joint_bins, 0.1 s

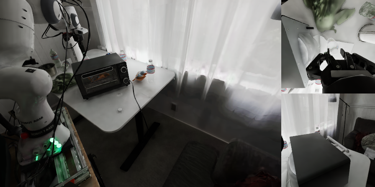R joints 52 41 10 -79 -9 118 72, 378 623 195, -1 -1 -100, 13 99 -1, 50. Camera 145 -581 632, 42 66 -63, 81 -58 -6

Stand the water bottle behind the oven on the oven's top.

128 128 128 128 128 128 128 145
